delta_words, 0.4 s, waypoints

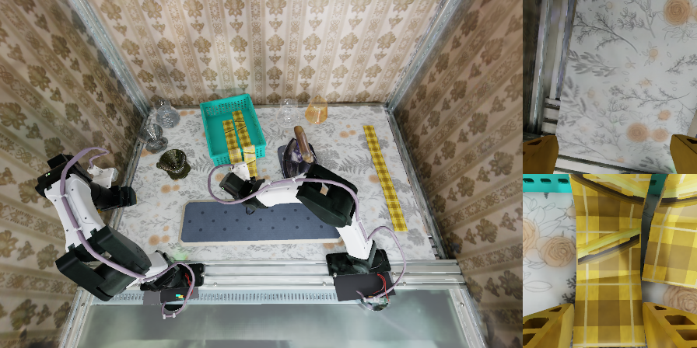R -95 839 439, -21 72 66, 95 -1 31, 44. L -464 695 297, -4 98 19, 97 -1 24, 70. Camera 852, -2 87 50, 100 3 0

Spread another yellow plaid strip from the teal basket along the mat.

R right 1 up 14 near 8 tipaway 11 tipleft 3 close 3 L right 0 tipaway 0 open 1
